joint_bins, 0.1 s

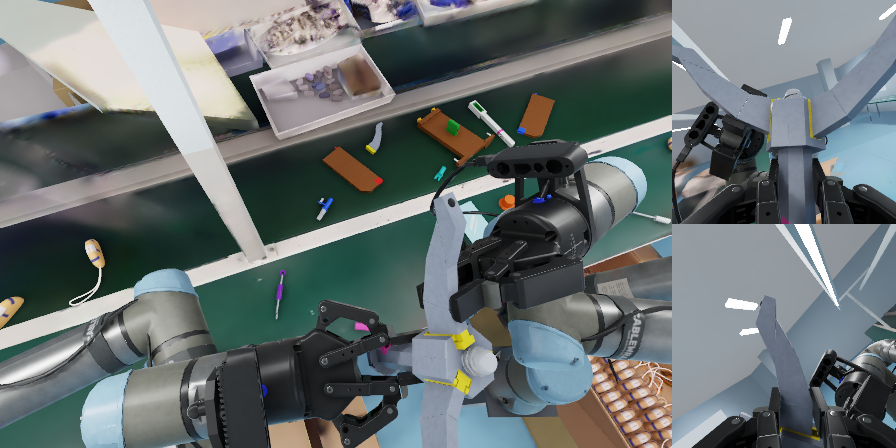R joints -7 -60 -121 22 129 59, 7 -48 704, -51 81 29, 47 55 -69, 31. L joints -153 -51 -130 7 72 14, -27 -36 634, 14 -98 14, -94 -17 -29, 32. Camera -80 39 1008, 46 1 -89, -1 -100 -2

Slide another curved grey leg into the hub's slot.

128 128 128 129 128 128 0 128 128 128 128 128 128 0
